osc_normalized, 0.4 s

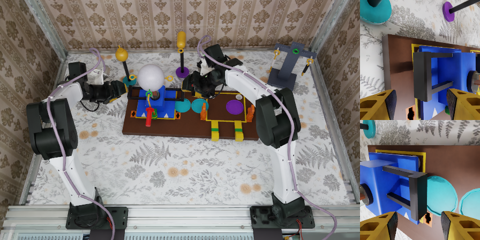R 446 -9 101, 17 63 -76, -1 -77 -64, 42. L 450 254 93, 42 -67 -62, -8 -70 71, 48. Camera -171 2 959, 50 3 -87, 0 -100 -3

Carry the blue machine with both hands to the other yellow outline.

[0.020, 0.070, -0.061, 0.002, -0.009, -0.009, 0.08, 0.049, -0.054, -0.059, -0.009, -0.008, 0.011, 0.08]
